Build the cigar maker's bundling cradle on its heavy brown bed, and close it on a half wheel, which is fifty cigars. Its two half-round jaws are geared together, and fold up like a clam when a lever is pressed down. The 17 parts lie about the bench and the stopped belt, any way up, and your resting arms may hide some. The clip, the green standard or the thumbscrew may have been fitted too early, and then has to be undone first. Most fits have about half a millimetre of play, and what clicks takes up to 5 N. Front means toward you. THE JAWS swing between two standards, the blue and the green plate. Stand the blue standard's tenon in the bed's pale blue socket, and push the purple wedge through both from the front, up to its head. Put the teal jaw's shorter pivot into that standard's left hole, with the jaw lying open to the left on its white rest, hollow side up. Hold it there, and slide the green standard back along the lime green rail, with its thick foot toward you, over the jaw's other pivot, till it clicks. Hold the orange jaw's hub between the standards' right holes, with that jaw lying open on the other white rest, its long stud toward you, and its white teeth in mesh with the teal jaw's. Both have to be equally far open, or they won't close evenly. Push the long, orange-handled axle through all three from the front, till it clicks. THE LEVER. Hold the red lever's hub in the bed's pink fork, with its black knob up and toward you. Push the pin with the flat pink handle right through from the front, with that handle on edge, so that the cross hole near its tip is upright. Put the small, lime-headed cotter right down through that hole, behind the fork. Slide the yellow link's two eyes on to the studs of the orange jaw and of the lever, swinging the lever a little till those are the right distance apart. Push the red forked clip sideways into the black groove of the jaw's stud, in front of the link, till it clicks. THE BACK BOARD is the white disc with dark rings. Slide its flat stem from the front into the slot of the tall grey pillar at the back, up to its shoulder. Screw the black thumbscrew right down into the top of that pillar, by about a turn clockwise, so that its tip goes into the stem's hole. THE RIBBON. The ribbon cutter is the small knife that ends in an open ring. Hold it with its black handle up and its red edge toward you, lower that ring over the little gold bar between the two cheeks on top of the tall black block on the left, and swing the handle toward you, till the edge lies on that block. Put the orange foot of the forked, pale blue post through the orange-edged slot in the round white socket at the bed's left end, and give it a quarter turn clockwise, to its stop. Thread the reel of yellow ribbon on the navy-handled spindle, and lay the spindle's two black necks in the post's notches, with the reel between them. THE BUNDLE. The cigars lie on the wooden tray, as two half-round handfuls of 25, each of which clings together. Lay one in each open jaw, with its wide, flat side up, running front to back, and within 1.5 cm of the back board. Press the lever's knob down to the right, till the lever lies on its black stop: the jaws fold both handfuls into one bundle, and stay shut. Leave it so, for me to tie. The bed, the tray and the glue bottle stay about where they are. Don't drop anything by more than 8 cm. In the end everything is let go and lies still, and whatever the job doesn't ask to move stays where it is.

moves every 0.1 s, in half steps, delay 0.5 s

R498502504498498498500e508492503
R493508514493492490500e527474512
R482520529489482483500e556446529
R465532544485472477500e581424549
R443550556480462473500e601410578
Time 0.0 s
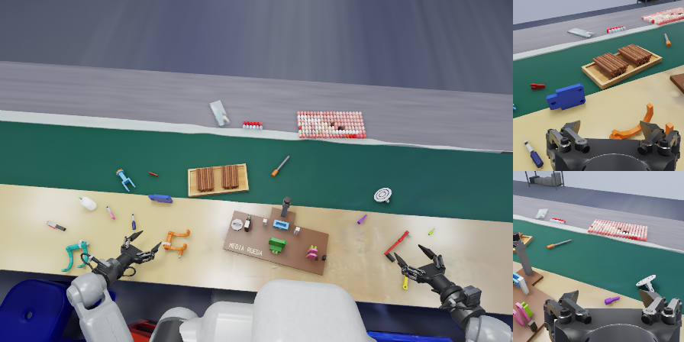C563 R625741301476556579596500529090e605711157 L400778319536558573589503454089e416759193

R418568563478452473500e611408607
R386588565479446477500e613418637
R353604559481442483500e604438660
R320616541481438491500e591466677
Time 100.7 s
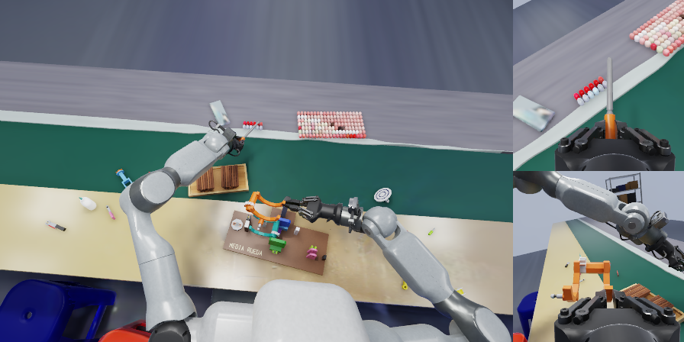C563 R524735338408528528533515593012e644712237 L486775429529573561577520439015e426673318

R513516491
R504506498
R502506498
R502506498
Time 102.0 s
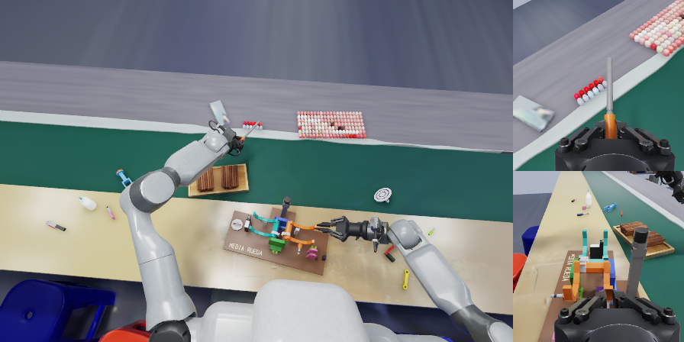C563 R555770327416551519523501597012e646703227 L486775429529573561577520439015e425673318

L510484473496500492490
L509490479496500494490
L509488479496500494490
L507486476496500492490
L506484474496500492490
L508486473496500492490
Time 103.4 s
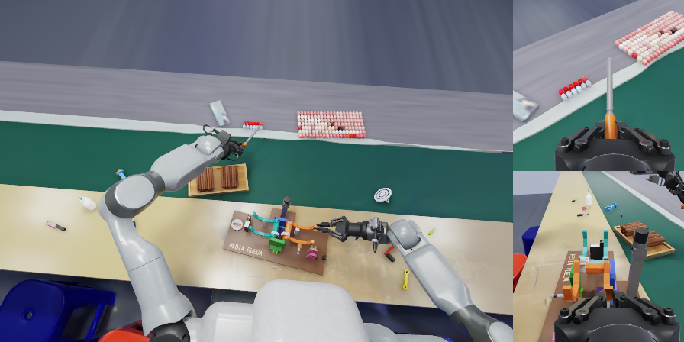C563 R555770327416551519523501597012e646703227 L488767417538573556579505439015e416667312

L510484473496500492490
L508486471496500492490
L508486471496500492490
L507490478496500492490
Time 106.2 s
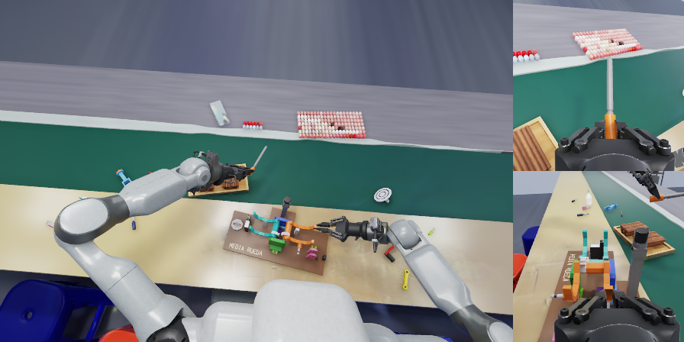C563 R555770327416551519523501597012e646703227 L497756380563566541575462446015e393666296

L506502474496500492490
L506502472494498492490
L508504467494498492490
L508504467494500492490
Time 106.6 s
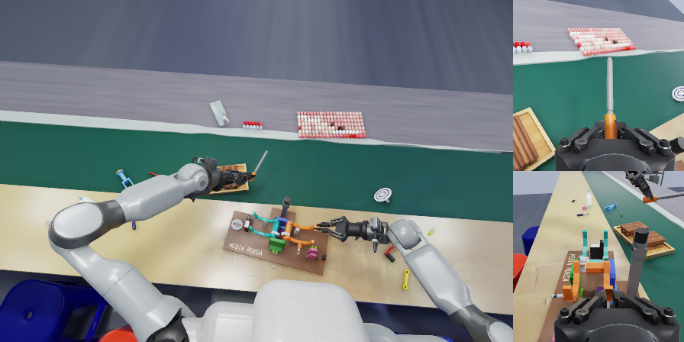C563 R555770327416551519523501597012e646703227 L499756374566564539573456449015e390667293

L508504465493500490490
L506502468493500490490
L506504468494500492490
L506504474494500494490
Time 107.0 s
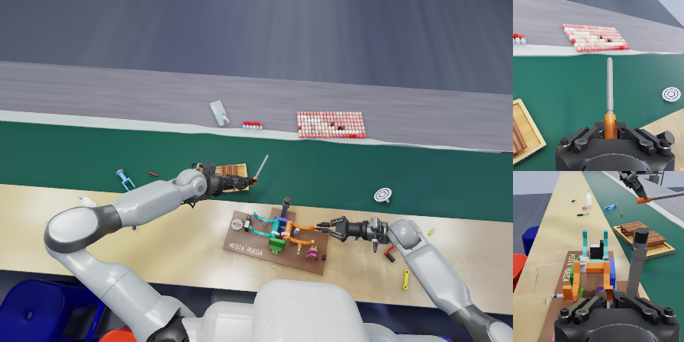C563 R555770327416551519523501597012e646703227 L500755369569562537571450451015e388669291

L508504471494498492490
L508502469493498490490
L508504465494500492490
L506504468494500492490
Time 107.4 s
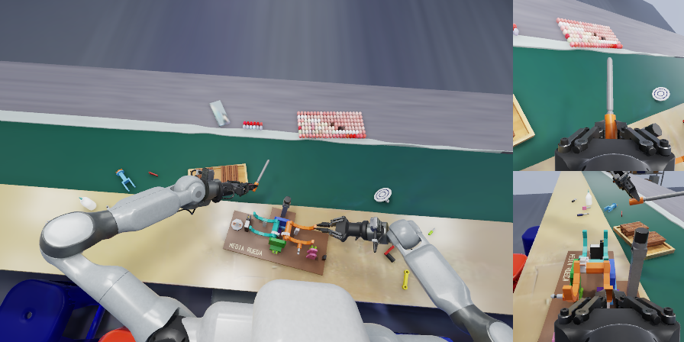C563 R555770327416551519523501597012e646703227 L501755363573559535568444453015e385671288

L508502467493500490490
L508504467493498490490
L508504467494498492490
L506504472494500494490
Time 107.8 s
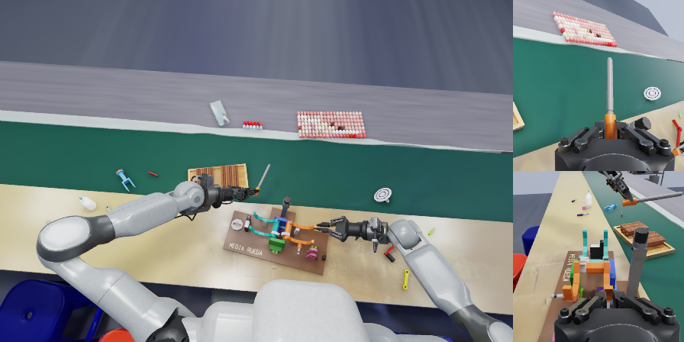C563 R555770327416551519523501597012e646703227 L502755358575556534566439456015e383672286

L506502474494500492490
L506502472493500490490
L506504468494498492490
L506504468494498492490
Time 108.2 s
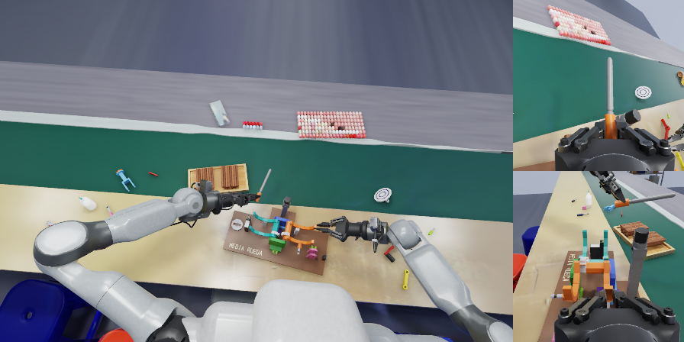C563 R555770327416551519523501597012e646703227 L504755352578553532562434458015e381674284

L508502465493500490490
L508504467493500490490
L508504467494500492490
L506504472494500494490
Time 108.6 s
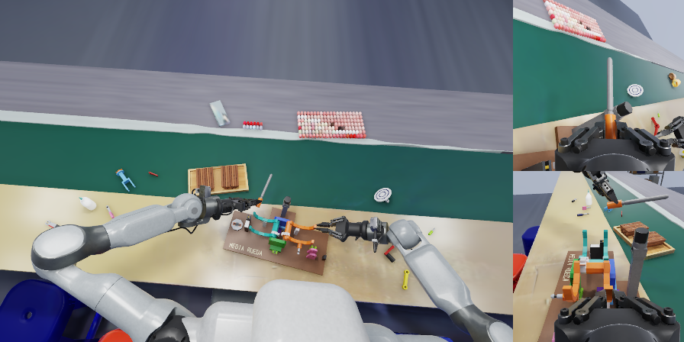C563 R555770327416551519523501597012e646703227 L505755347581550531559429461015e379676281

L506502474494498492490
L506502472494498492490
L508504465494500492490
L508502467493500490490
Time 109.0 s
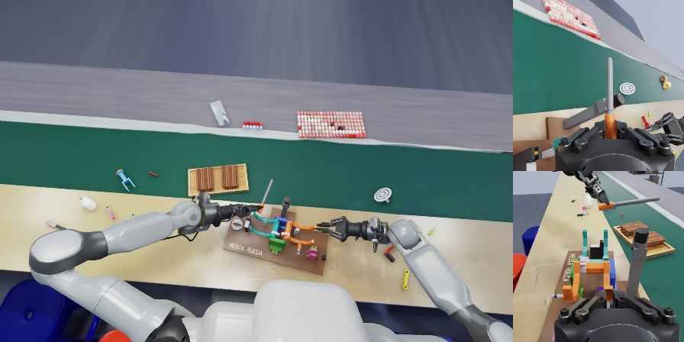C563 R555770327416551519523501597012e646703227 L506755341584546529554424464015e377679279

L508504467493500490490
L506504468494498492490
L506502466494498492490
L506502472494500492490
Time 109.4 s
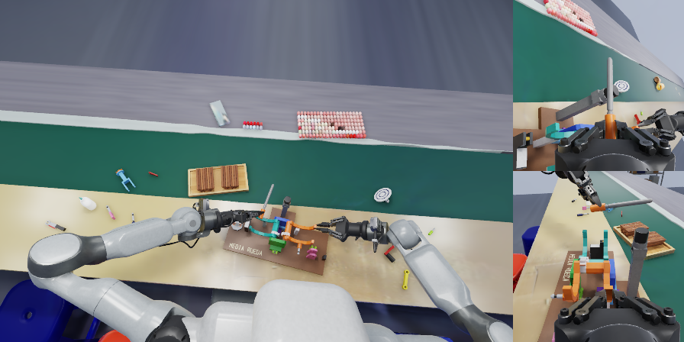C563 R555770327416551519523501597012e646703227 L508755336586543529551420467015e376680277

L506504472496500492490
L506506472496500492490
L508508465494500492490
L508506469494498492490
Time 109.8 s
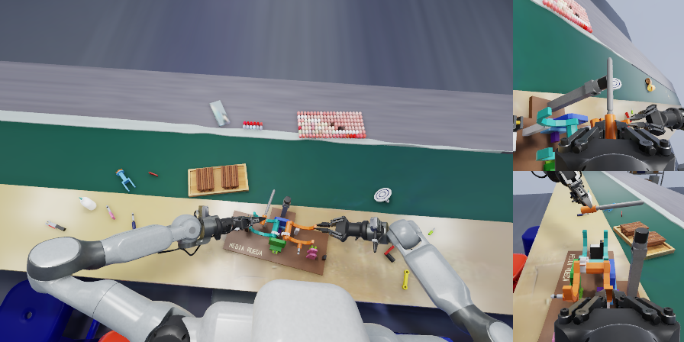C563 R555770327416551519523501597012e646703227 L509755330588539528546416471015e375683275

L508506467493498490490
L506506466493500490490
L506508468492500493490
L506504474494500494490
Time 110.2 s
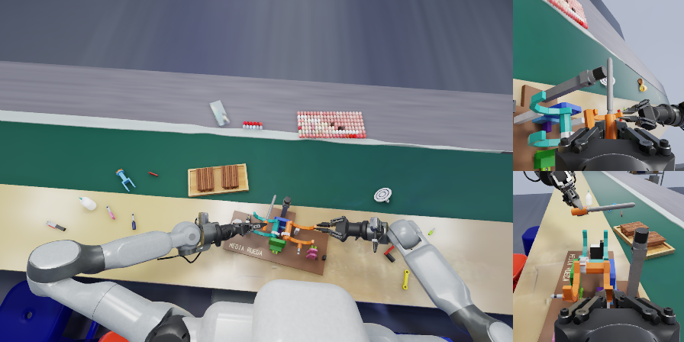C563 R555770327416551519523501597012e646703227 L510756325590535527542413473015e374685274

L506508474494500492490
L504512474494500492490
L504518470494500494490
L506514472496498492490
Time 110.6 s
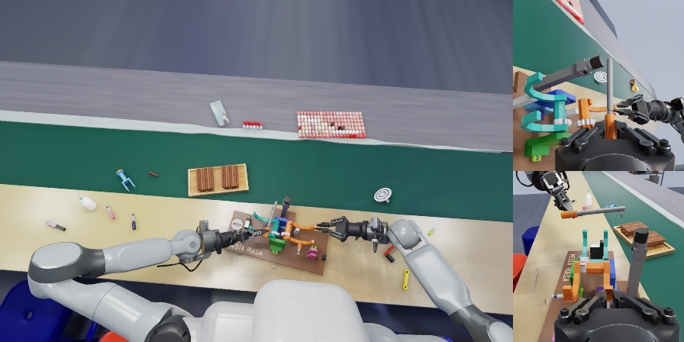C563 R555770327416551519523501597012e646703227 L511756319592530526537410477015e373687273

L508514467494500492490
L508516467494500492490
L506516470494500492490
L504514474494500494490
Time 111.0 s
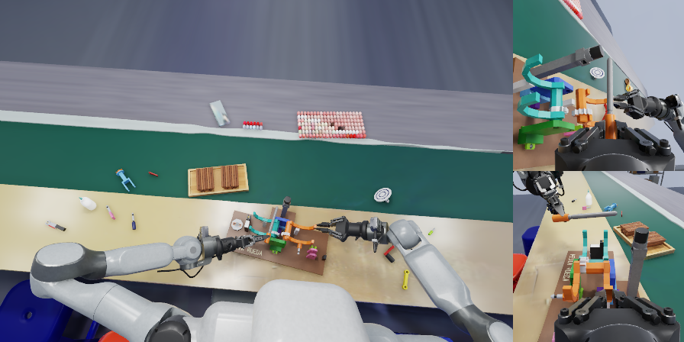C563 R555770327416551519523501597012e646703227 L512758314593527526532407481015e373689274

L505516478496500496490
L505520478496500494490
L505524476494500494490
L505526476494498494490
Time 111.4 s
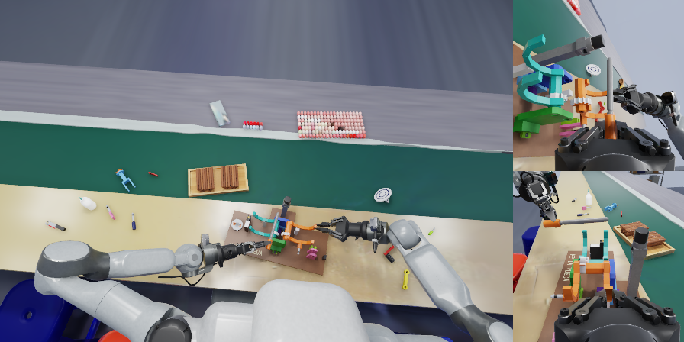C563 R555770327416551519523501597012e646703227 L514760309594522526527405484015e374691276

L505522476496498494490
L504524474496500494490
L505524476496500494490
L503520480496500496490e520508533
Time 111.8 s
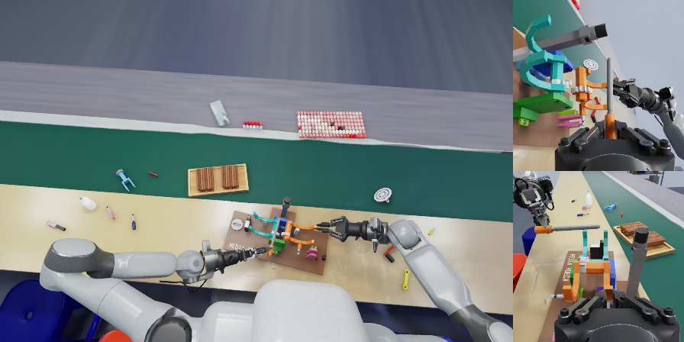C563 R555770327416551519523501597012e646703227 L515763304595519525523404487015e375694278

L503520482496500494490e524506537
L503522480496500494490
L503530478494500496490
L503526478494500496490
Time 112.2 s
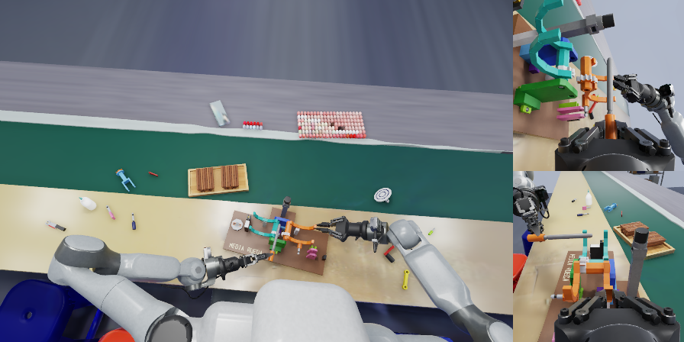C563 R555770327416551519523501597012e646703227 L516766300595515526519402490015e378698282

L505524480496500494490e535518540
L505524480496498494490e539520546
L505528476496500496490
L501524478
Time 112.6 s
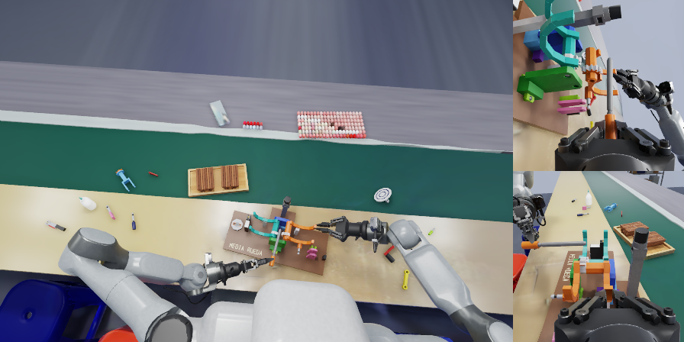C563 R555770327416551519523501597012e646703227 L517770296596512525514401492015e382701288

L501520484496500496490
L503516486496500494490e532518528
L503518488e536516534
L503518484498502498490
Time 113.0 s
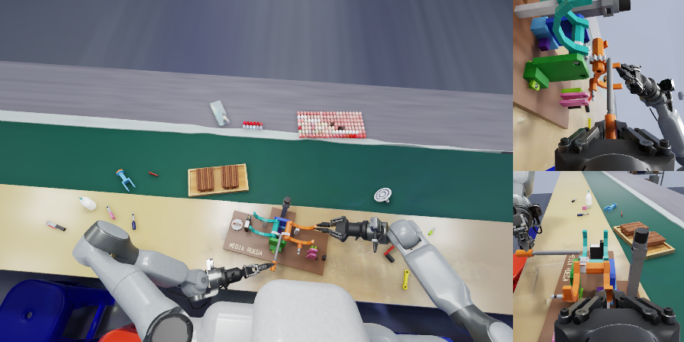C563 R555770327416551519523501597012e646703227 L518774292596509526510401495016e387705294

L501516488
L501514490498500498490
L502510492e525512520
L502510492498498498490e530512524
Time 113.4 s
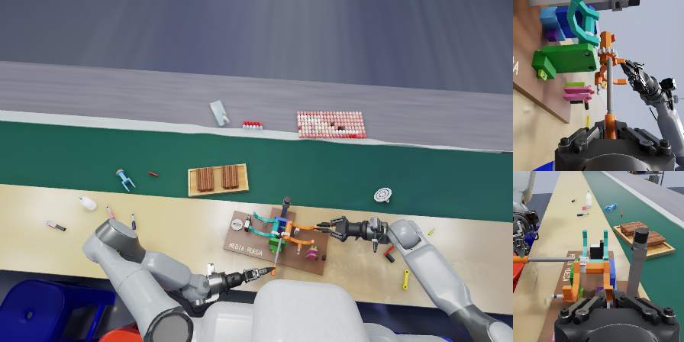C563 R555770327416551519523501597012e646703227 L518777289596506526507400498016e391710297

L501512490
L502512492498500498490
L502510492
L502508494
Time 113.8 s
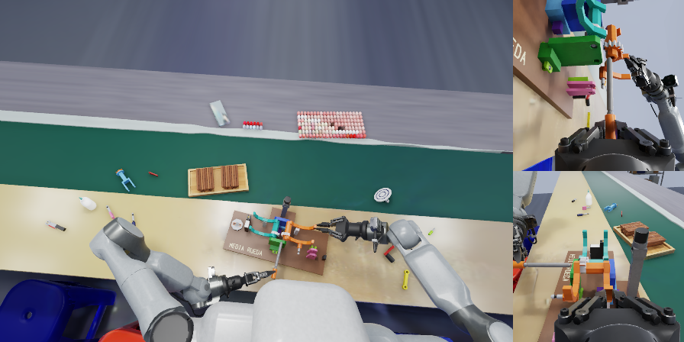C563 R555770327416551519523501597012e646703227 L519780287597505526506400499016e394712299

L502508498498500498490e517510511
L504508502e519510513
L504512500500500498490
L502512500498500496490
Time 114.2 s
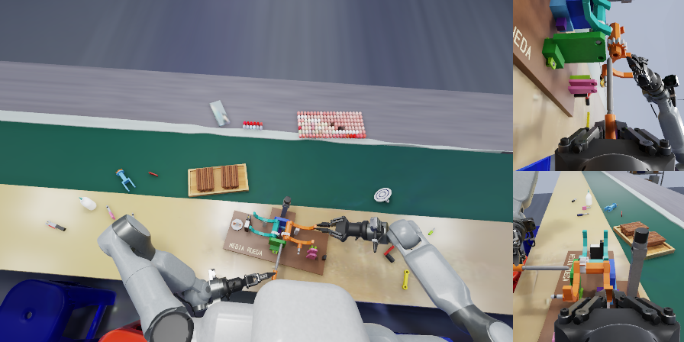C563 R555770327416551519523501597012e646703227 L519781285596504526504400500016e398714302

L504512500
L504510502
L504506502
L502504500
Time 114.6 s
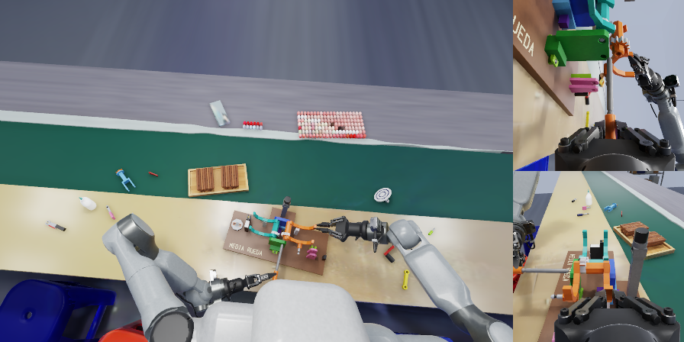C563 R555770327416551519523501597012e646703227 L520782285596503526503400501016e400716303

hold
hold
hold
hold
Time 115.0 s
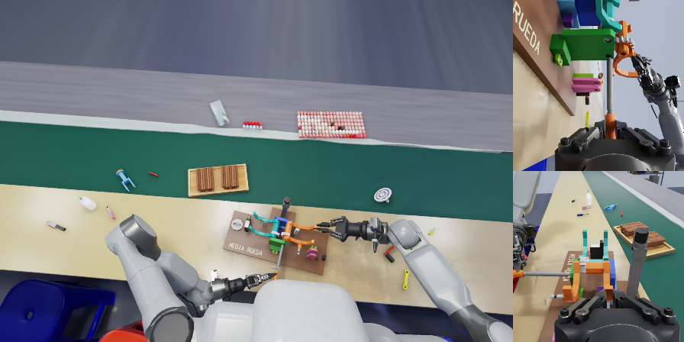C563 R555770327416551519523501597012e646703227 L521784285597502526502400502016e401718303

R502500500
R502502500500502500490
R502504500
R500506496
R500504498
R500504500
R500506500
R500508500
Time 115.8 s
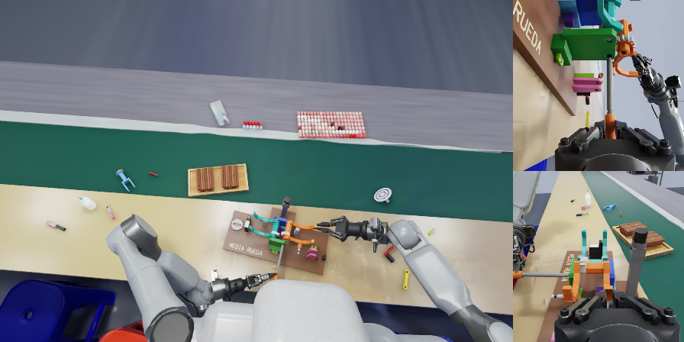C563 R555770327416551520524501597012e646703227 L521785285597502526502400502016e401719303

R502508502
R502508502
R502508502
R502508500
R502508500
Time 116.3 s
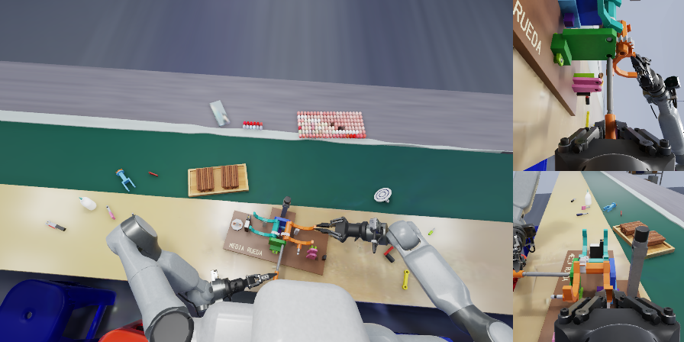C563 R555771326416551520524501597012e646703227 L521785285597502526502400502016e401719303

R502506500
R502504500
hold
hold
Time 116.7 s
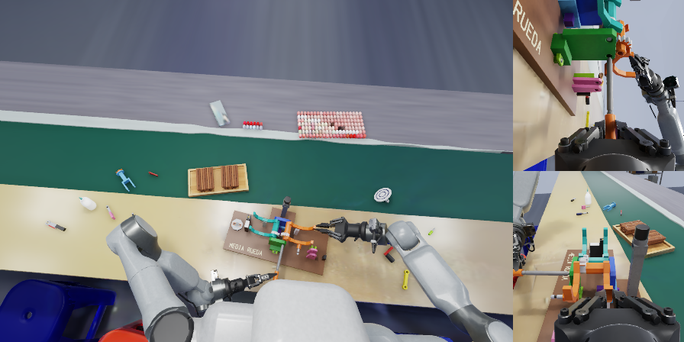C563 R555772327416551520524501597012e645704227 L521785285597502526502400502016e401719303

hold
R500508502
R500514502
R498516500
R498514500
R498512500
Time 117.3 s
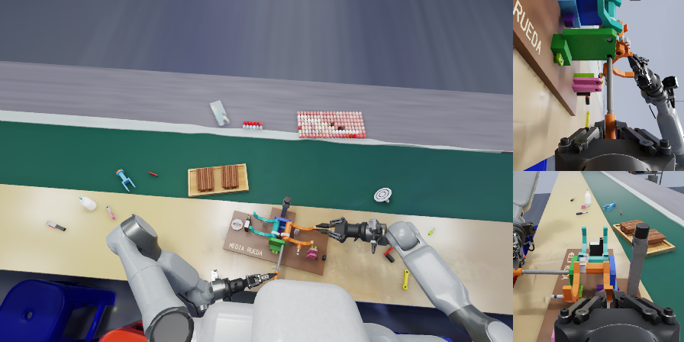C563 R555773327416551520524501597012e645704227 L521785285597502526502400502016e401719303

R494506502
R490504503
R488502503500500498490
R490498503
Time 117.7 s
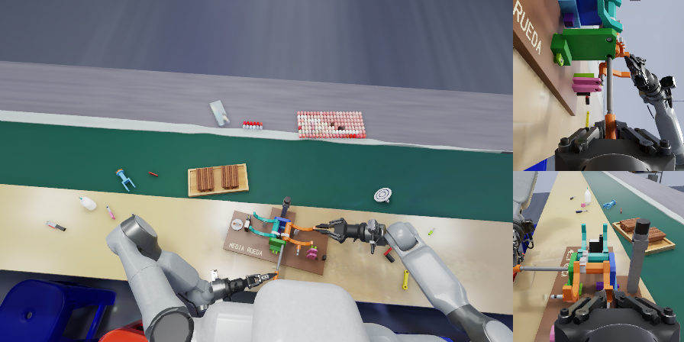C563 R555775327416551520524501597012e645705228 L521785285597502526502400502016e401719303

R494498502
hold
hold
hold
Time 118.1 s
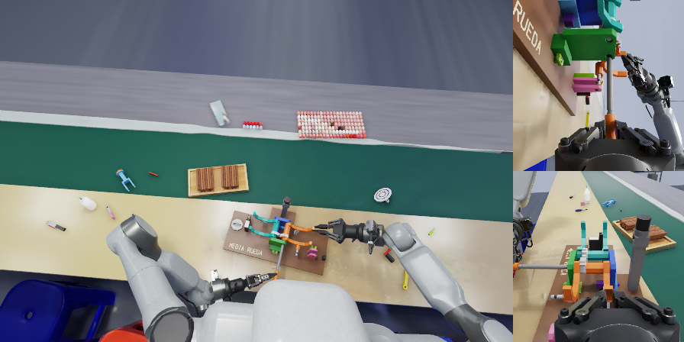C563 R554777327417551520524501597012e645707228 L521785285597502526502400502016e401719303

hold
L498502500
R498498500 L498502498502498500490
L498502500e510502507
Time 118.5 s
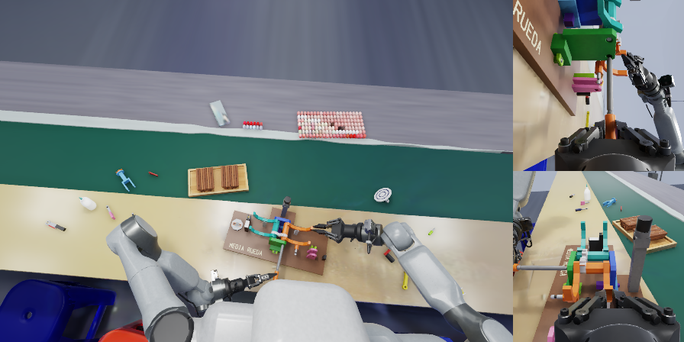C563 R553777327417552520524501597012e645708228 L521785285597502526502400502016e401719303

L500502500
L500502504
L500502506
L500502506
L500500508
L502498508
L502498508
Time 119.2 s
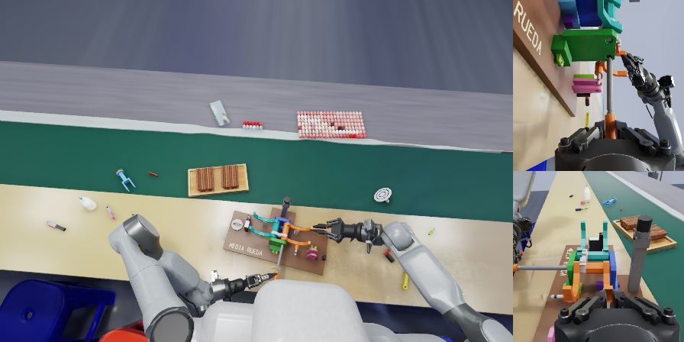C563 R553777327417552520524501597012e645708228 L521785286596502527501400501016e403719304

L502500508
L503502510
L503500510
L503500510
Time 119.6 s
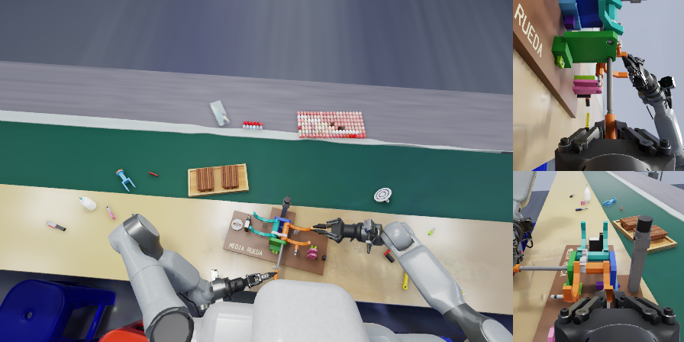C563 R553777327417552520524501597012e645708228 L521785287596502527501400501016e403719304

L503500512
L503500512
L503500512
L503500510
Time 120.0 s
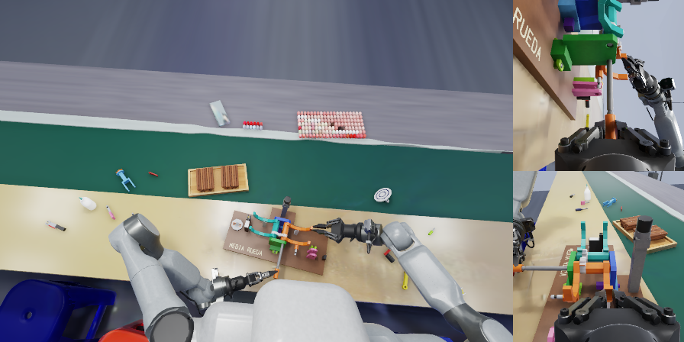C563 R553777327417552520524501597012e645708228 L521785288596502527501400501016e403718304

L500500508
L500500504
hold
hold
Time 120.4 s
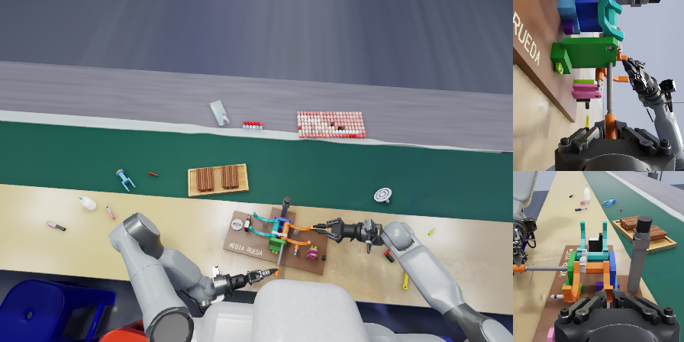C563 R553777327417552520524501597012e645708228 L522785290596502527501400501016e403718305

L500500508
L503500514
L503500518
L503500516
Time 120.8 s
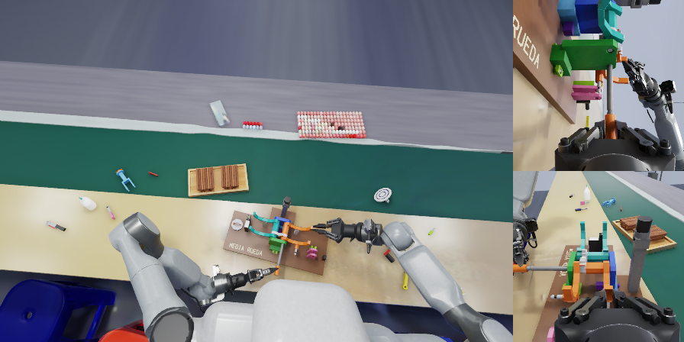C563 R553777327417552520524501597012e645708228 L522785290596502527501400501016e403717305

L503500514
L503500512
L503500512
L503500512
L503500512
